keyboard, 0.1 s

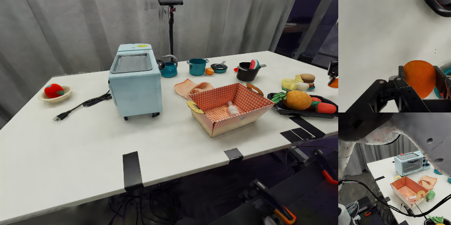R 761 321 572, 2 100 4, -80 -1 60, 44. Camera 393, -2 63 78, 100 4 0

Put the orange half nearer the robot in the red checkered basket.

> f1 x40
